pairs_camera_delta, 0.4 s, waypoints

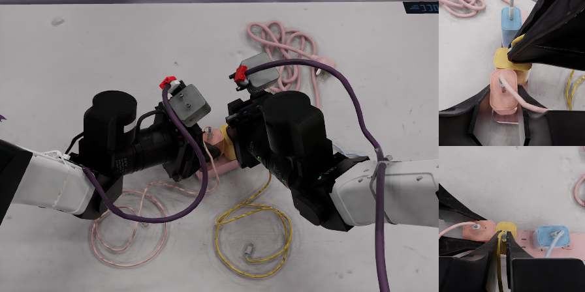R 22 -27 830, -48 -47 75, 86 -41 30, 6. L -17 -2 856, 82 -24 51, 51 71 -48, 28. Camera 760, 1 -56 -83

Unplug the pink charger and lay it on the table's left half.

R: position x=+4 y=+23 z=+16 rotation rx=-4.4 ry=+3.0 rz=-2.0 grip=-6 | L: position x=-2 y=-21 z=-35 rotation rx=+2.1 ry=+0.6 rz=-0.6 grip=-28
